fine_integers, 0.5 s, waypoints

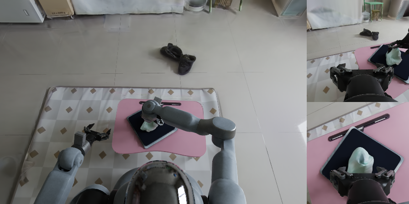R 520 52 51, 22 2 -98, -35 -93 -9, 102. L 418 327 177, 78 -21 -59, -26 -96 0, 102. Camera -19 8 1241, 50 3 -87, 5 -100 -1
51971,5221,5140,-30146,5616,-3254,10180,41848,32679,17720,26744,-3594,13625,10180

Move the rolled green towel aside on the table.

52556,5085,2948,-30179,5627,-3343,10180,41848,32679,17720,26744,-3594,13625,10180
